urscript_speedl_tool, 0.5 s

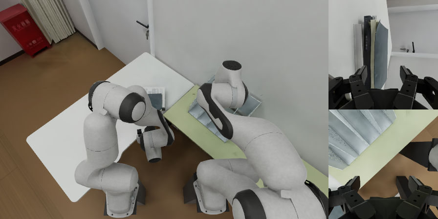R 256 817 465, 0 100 -4, 5 -4 -100, 85. L -96 1060 559, -17 26 95, -4 -96 26, 59. Camera 1154, 1 86 50, 100 -1 0

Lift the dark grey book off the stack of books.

speedl(in_tool([0.000, 0.000, 0.000, 0.00, 0.00, 0.00]), a=5) # right
rq_move(0) # right
speedl(in_tool([-0.003, -0.021, 0.090, -0.23, 0.00, 0.01]), a=5) # left
rq_move(75) # left
